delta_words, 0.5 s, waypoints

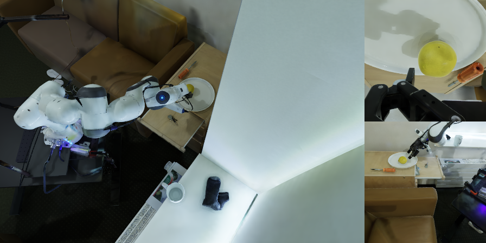R 4 1237 856, 32 72 62, -89 0 46, 88. Camera 1354, -1 89 46, 100 1 0

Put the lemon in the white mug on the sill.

R right 22 down 28 away 23 cw 1 open 1
